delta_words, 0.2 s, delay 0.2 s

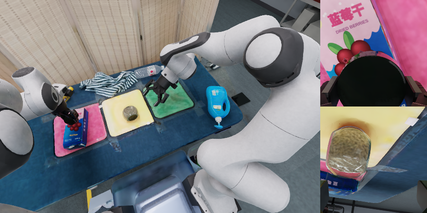R -61 678 494, -63 64 -45, 64 10 -76, 85. L -479 689 380, 0 100 -2, 98 0 -18, 60. Camera 817, 0 83 55, 100 0 0

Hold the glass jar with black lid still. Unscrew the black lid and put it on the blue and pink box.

R right 132 up 45 near 26 tipaway 15 ccw 13 tipright 19 close 5 L left 17 down 19 near 6 tipaway 1 cw 12 close 40
